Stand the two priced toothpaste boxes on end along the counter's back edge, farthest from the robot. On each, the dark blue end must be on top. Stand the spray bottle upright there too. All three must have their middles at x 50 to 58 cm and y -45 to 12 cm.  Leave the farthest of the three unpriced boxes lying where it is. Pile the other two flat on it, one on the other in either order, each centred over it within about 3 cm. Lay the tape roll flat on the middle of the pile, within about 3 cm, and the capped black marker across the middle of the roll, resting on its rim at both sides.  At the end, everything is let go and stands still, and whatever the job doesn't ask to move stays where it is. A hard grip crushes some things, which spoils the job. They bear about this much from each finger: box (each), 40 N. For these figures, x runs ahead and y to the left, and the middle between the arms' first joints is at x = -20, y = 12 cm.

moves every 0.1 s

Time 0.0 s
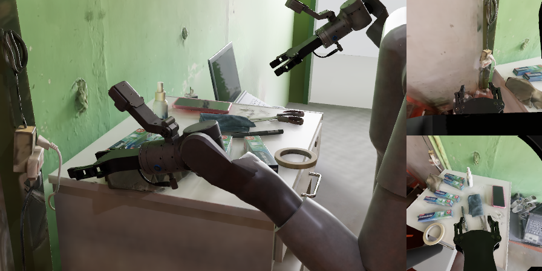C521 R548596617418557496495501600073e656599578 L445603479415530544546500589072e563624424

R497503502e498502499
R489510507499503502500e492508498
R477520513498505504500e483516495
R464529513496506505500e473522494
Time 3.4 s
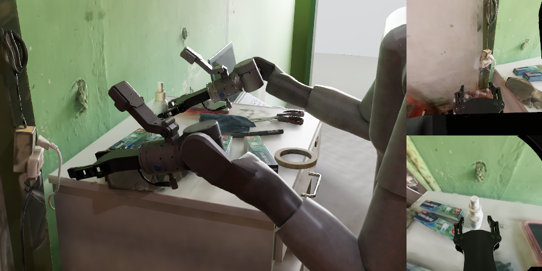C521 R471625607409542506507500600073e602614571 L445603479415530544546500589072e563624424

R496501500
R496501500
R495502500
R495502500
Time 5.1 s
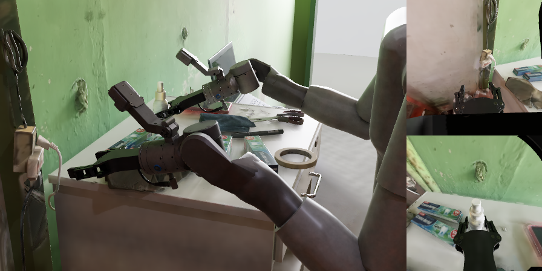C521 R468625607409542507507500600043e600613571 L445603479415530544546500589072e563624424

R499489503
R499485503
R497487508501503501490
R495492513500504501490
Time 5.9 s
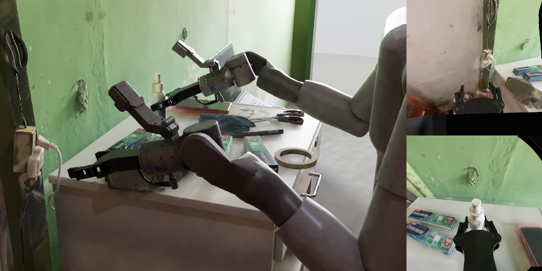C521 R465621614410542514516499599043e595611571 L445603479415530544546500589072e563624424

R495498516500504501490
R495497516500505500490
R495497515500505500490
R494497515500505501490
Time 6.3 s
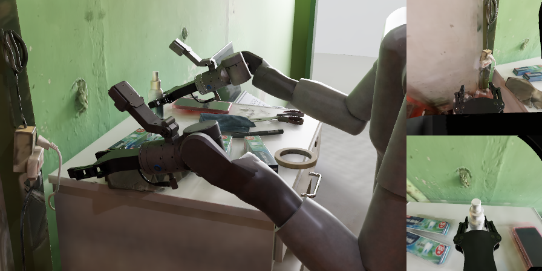C521 R464621619412542520521499598043e592610571 L445603479415530544546500589072e563624424

R495498515499505501490
R495498513499504501490
R495497514500504501490
R495497515500505500490
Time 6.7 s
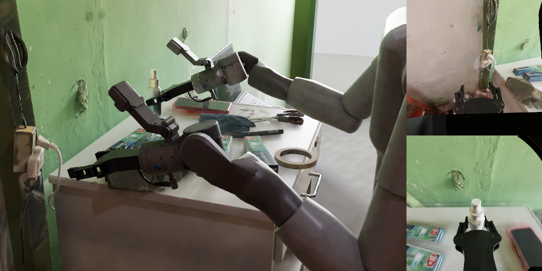C521 R462622626413542526528500596043e589609571 L445603479415530544546500589072e563624424

R495497515500505500490
R495497515500505501490
R495498515500505501490
R495498514500505500490
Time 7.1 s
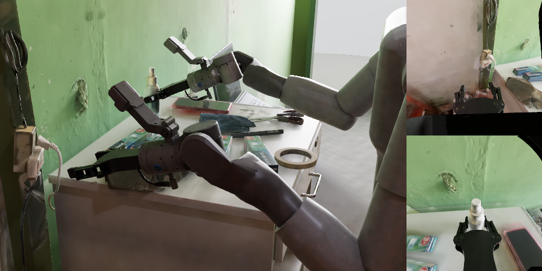C521 R460622632415542532535499594043e585607571 L445603479415530544546500589072e563624424

R495497513500504500490
R495497512500503501490
R497497510500503501490
R498498509499503501490
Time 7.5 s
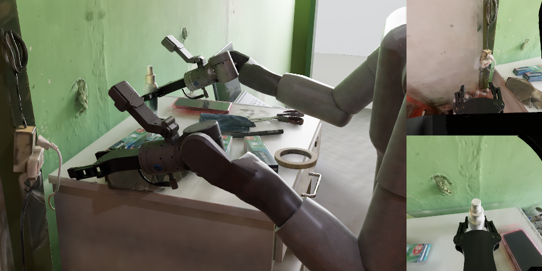C521 R459621636417542536539499592043e582605571 L445603479415530544546500589072e563624424

R497498509500503501490
R497499509
R497499507500502500490
R498498507500503500490
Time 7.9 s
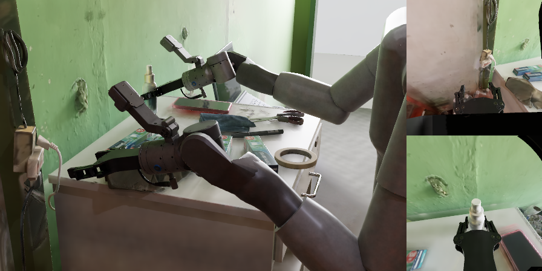C521 R458622639418542539543499590043e580603571 L445603479415530544546500589072e563624424

R497498507
R498498506499502501490
R499500505
R499501502
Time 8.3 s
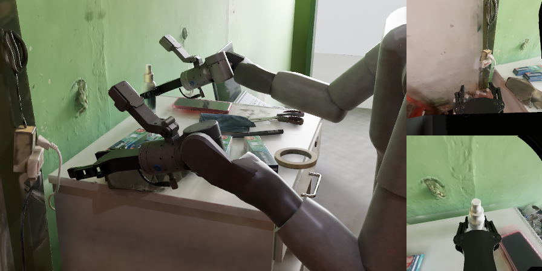C521 R457622641419542541545500590043e579602571 L445603479415530544546500589072e563624424

R499503501
R499502502
R499502502
R499502502
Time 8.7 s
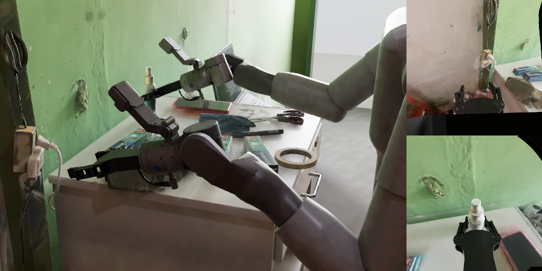C521 R457624641419542541545500589043e579602571 L445603479415530544546500589072e563624424

R500502502
R500502502
R499502502
R499503501
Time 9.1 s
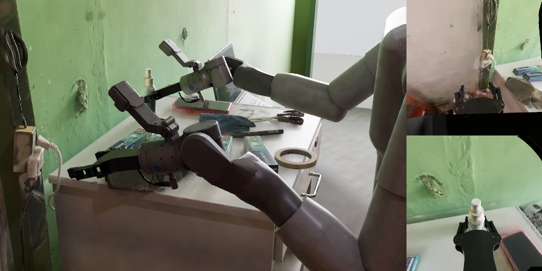C521 R457625641419542541545500589043e579602571 L445603479415530544546500589072e563624424

R500502501
hold
hold
hold
hold
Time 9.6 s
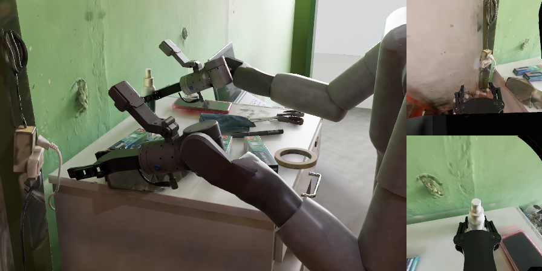C521 R457625641419541541545500589043e578602571 L445603479415530544546500589072e563624424

R500501500500501499530
R500501500500501499530
R500501500500500500526
R500498500500500501508
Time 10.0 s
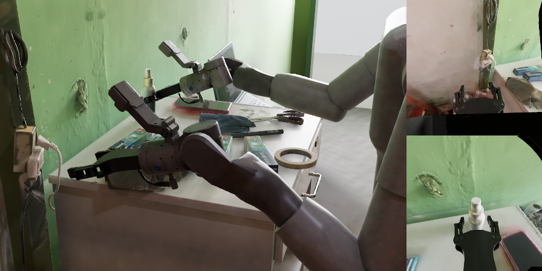C521 R457626641419542541545500589071e578602571 L445603479415530544546500589072e563624424

hold
hold
hold
R504496498
R508492496501500500500
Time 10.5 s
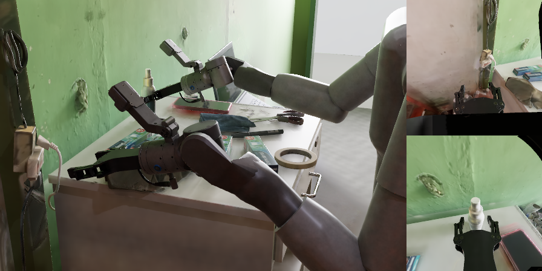C521 R458625641419542541545500589072e579603571 L445603479415530544546500589072e563624424

R510491494
R511492494500499499500
R511492494
R511491496
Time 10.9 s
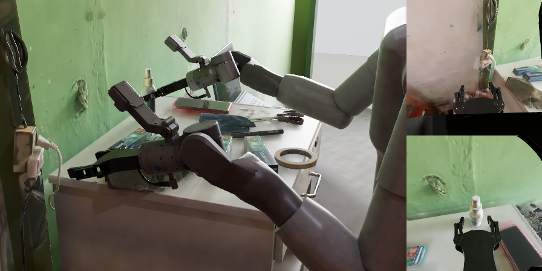C521 R462621638419543541545499590072e583606570 L445603479415530544546500589072e563624424

R511492495501499500500
R511492495
R507494497
R505493496501498499500
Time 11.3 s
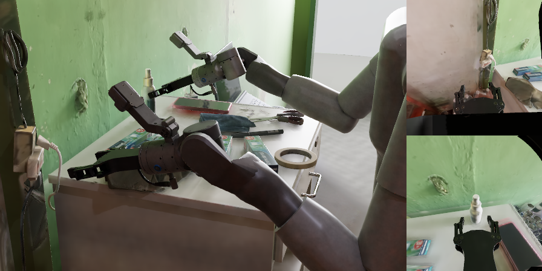C521 R466619636419543540543498590072e586608570 L445603479415530544546500589072e563624424

R505490495502496498500
R505487494504495497500
R505487494504496497500
R505487494503496497500
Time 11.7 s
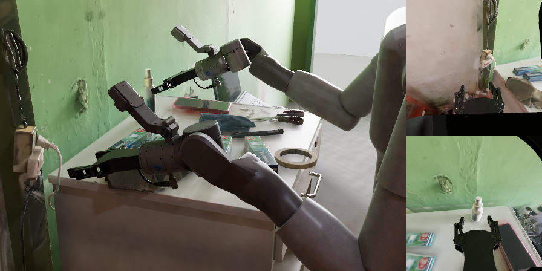C521 R467614634418544537539494592072e588608572 L445603479415530544546500589072e563624424

R505489494503495497500
R504488495504494497500
R502487494504494496500
R501486495505494495500
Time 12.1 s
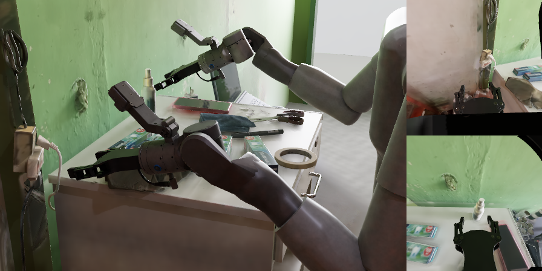C521 R469609632418548532530488595072e591605577 L445603479415530544546500589072e563624424

R500484494505493495500
R500490497503495497500
R500489498503495498500
R500488495504494496500
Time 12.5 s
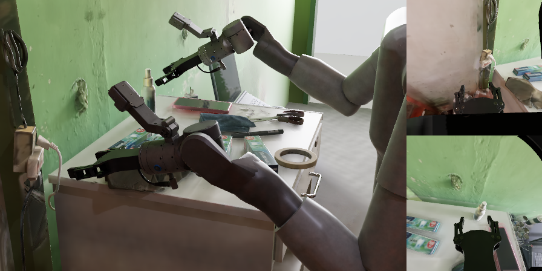C521 R469605630418551527521482596072e592601583 L445603479415530544546500589072e563624424

R500485496505493495500
R499485495505493496500
R500487497505494496500
R500489496504494496500
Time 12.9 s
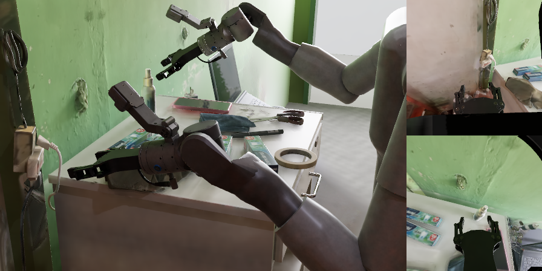C521 R469600627419554523511476596072e592596588 L445603479415530544546500589072e563624424

R500493499503497497500
R500498501
hold
hold
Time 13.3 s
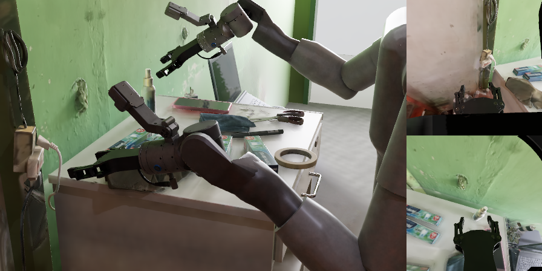C521 R469598627419555522508473596072e592593590 L445603479415530544546500589072e563624424

hold
R498501494501498499500e499499500
R490503478503493498500e496497500
R482505456505486495500e490494500
R478510436508480492500e485491499
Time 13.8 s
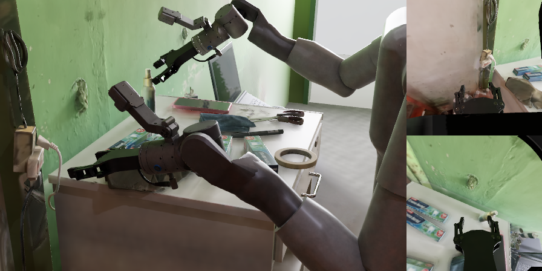C521 R465601615420559514493468594072e589591590 L445603479415530544546500589072e563624424

R478515423511475490500e482488498
R485522418514473487500e481486498
R494528421515473485500e480484498
R503531429516473484500e481483498
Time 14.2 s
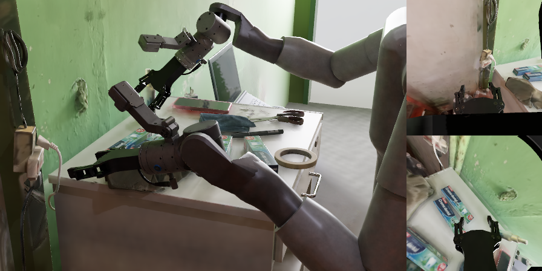C521 R461611583432573498452457576072e582586589 L445603479415530544546500589072e563624424

R512533442517476483500e482483498
R517531457517480484500e484484498
R518526470515483486500e487485498
R515519482512487489500e490488498
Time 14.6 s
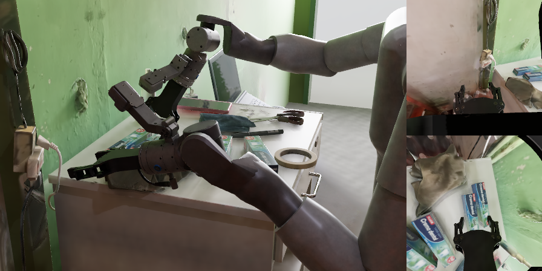C521 R468624568450587499424457549072e576580588 L445603479415530544546500589072e563624424

R509511491508493494500e494493499
R503504496503497498500e498497499
R501501497
hold
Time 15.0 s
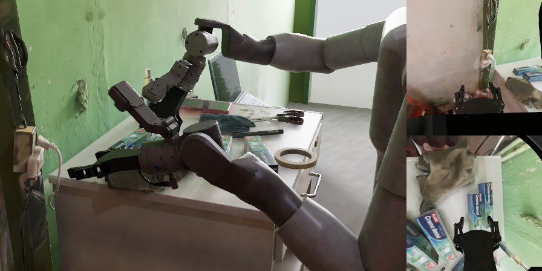C521 R469626566453589502421458544072e574578588 L445603479415530544546500589072e563624424

hold
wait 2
R501500503504502494480
R502501508508505488480
R499498510510506486487
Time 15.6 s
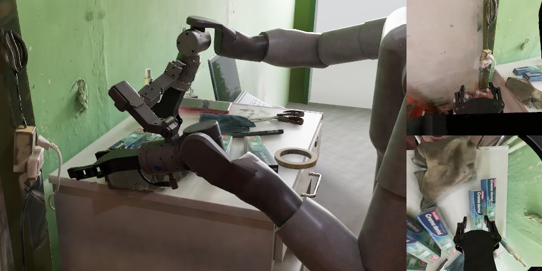C521 R470627568465593509418464545053e569573585 L445603479415530544546500589072e563624424

R498498512510505486500e469461480
R498500512510505487500e471457478
R497500516511505489500
R497501513509504491500
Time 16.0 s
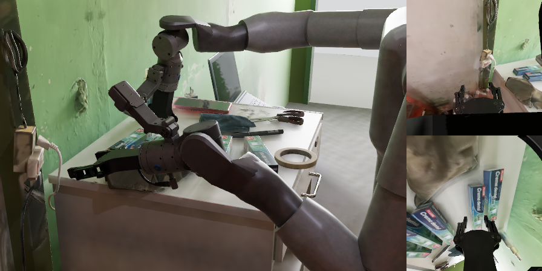C521 R471628572484596522415475546052e559560576 L445603479415530544546500589072e563624424

R497503508505502495500
R497504506503501498500
R499506503e496493493
R499507502e496491494
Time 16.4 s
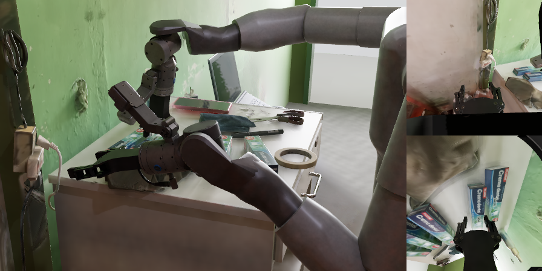C521 R470631573488596525415477547052e555557571 L445603479415530544546500589072e563624424

R498503507503501500500
R498503504
R498504501501500499500
R499505501
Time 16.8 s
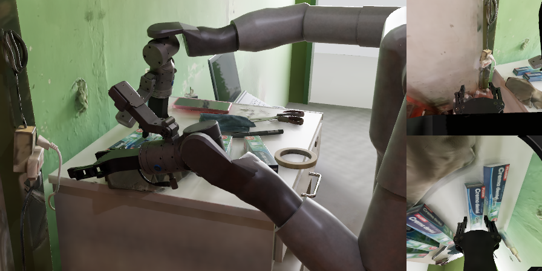C521 R469632574488596527415477547052e554556569 L445603479415530544546500589072e563624424

R499505501
R499505501e497493494
R499504501501501499500e496492493
R498500507504500499500
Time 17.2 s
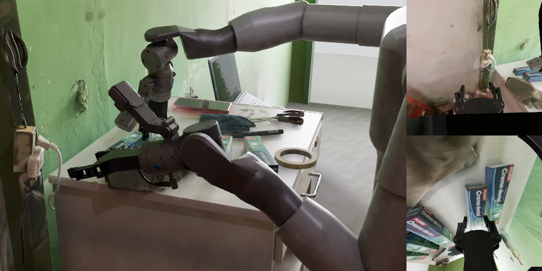C521 R469634574490596527415477547052e553555567 L445603479415530544546500589072e563624424

R498502502
R499504502
R499505502
R499505502
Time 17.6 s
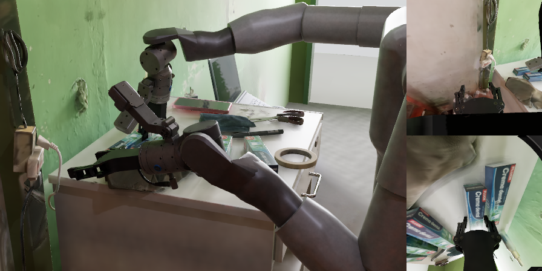C521 R469636575490596528415477547052e552556566 L445603479415530544546500589072e563624424

R499504501e497497493
Re497495494
R499499503
hold
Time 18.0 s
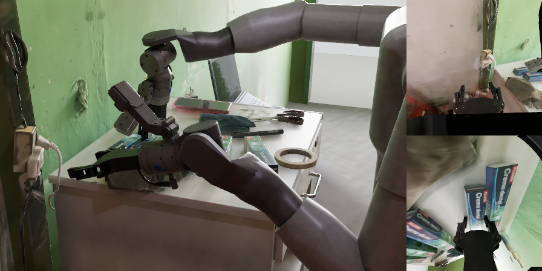C521 R469636575490596528415478547052e552555565 L445603479415530544546500589072e563624424

hold
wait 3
R500500499500501499490
R500500499500501499490
R501501499500500500481
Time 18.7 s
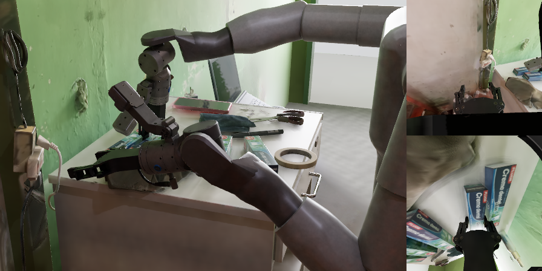C521 R468636575490595528415477547043e551555564 L445603479415530544546500589072e563624424

R501501500500500500481
R500500501500500500481
R500500501500500500481
R500500500500500500490
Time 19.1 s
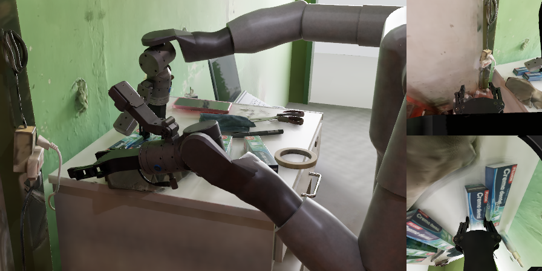C521 R469636575490595528415477547040e552554564 L445603479415530544546500589072e563624424

R500500500500500500490
R500494501500501500490
R500488501
R498483502499500501490
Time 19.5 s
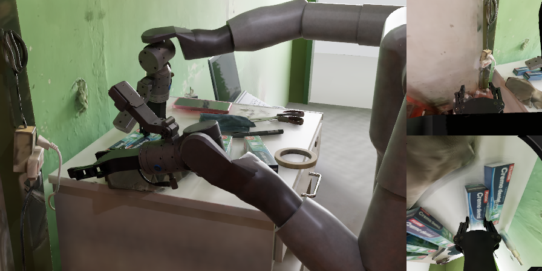C521 R469634575491596528415478548040e552553564 L445603479415530544546500589072e563624424

R498483502499500502490
R499483501
R499483500
R498482500499501502490
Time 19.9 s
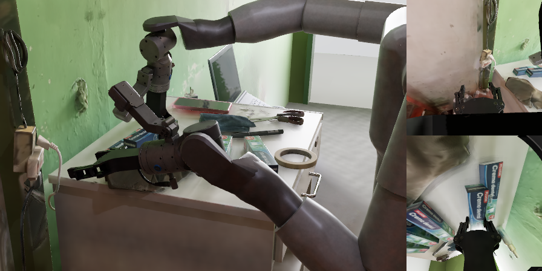C521 R469628575489596527416477548040e553550567 L445603479415530544546500589072e563624424

R498487501e501485501
R497489503497502504490e505485508
R495486510497503507490
R495485510494504508490
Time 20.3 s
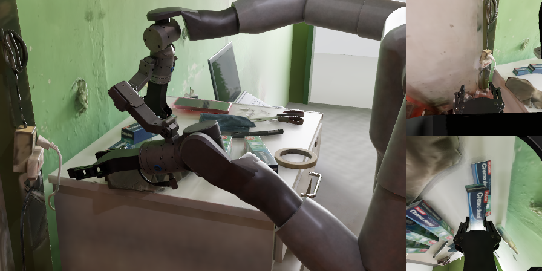C521 R467624577484596523419474553040e555546571 L445603479415530544546500589072e563624424

R495487506494503507490
R494490507493504509490
R493491508492505511490
R496494507494504508490
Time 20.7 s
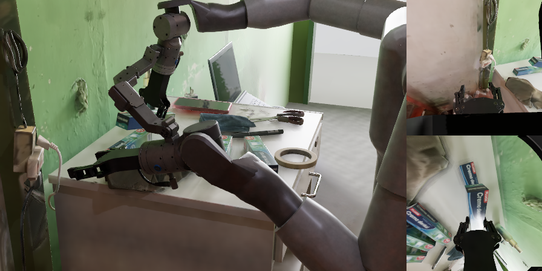C521 R465620581473595516426469559040e560545579 L445603479415530544546500589072e563624424

R495496506493504509490
R493496508491505512490
R497497508493504507490
R497497506493503507490
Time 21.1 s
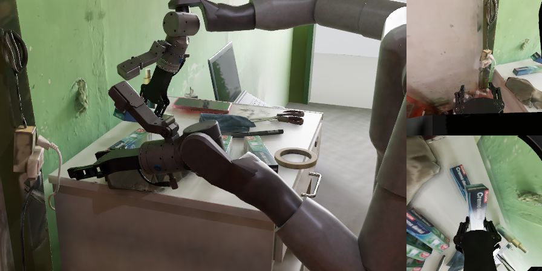C521 R463619584461592508434466567040e567549587 L445603479415530544546500589072e563624424

R492495506491504511490
R493496513490507513490
R493497511490506513490
R494497510490506513490
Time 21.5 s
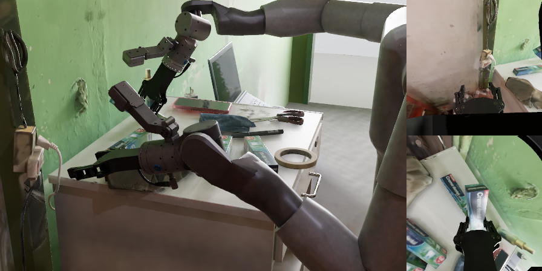C521 R459618588445584500447465577040e574556594 L445603479415530544546500589072e563624424

R493496511490506513490
R493496510490506512490
R493496511490506512490
R493496511490506513490
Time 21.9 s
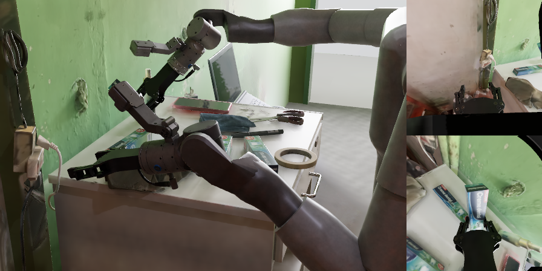C521 R456616593431572495460468586040e582563598 L445603479415530544546500589072e563624424

R494497512490506513490
R494497512490506513490
R494496512490506513490
R493496512490506512481
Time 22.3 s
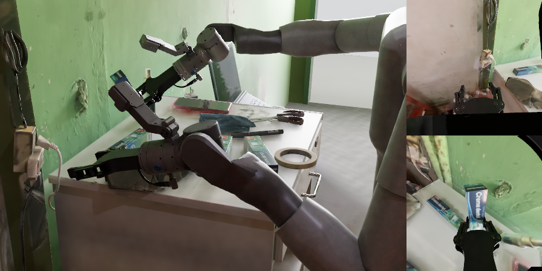C521 R453615598418557492474475593037e587570599 L445603479415530544546500589072e563624424

R493496512490506512490
R493496514490506513490
R494497514490506512490
R497499510494504507490
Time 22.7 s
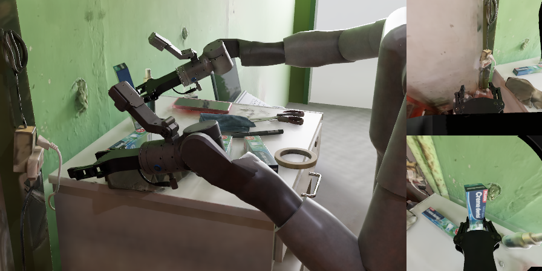C521 R450614603409541493485484598037e590576599 L445603479415530544546500589072e563624424

R496497507495504507490
R493494507493504510490
R495497507494504508490
R496499507494504507490
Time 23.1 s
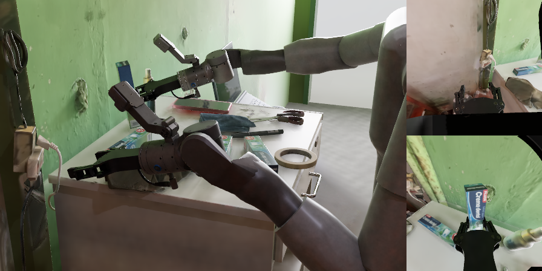C521 R449614606405532495491490599036e590579598 L445603479415530544546500589072e563624424

R495497506494503508490
R495499507494504507490
R496499505495503506490
R497500502497502504490
